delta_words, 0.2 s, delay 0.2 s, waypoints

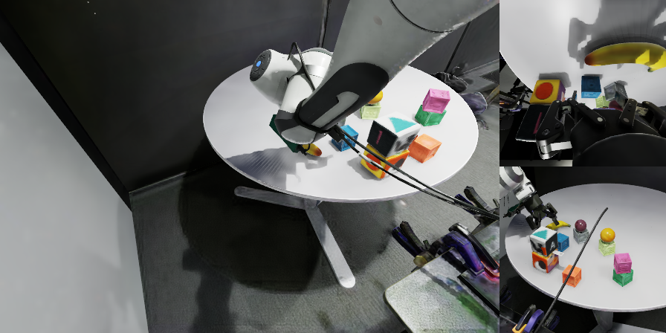R 211 464 587, 61 75 27, -39 -2 92, 88. Camera 533, -6 71 70, 100 8 0

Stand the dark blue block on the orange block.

R right 9 up 1 near 1 tipnear 1 cw 2 tipright 1 open 1
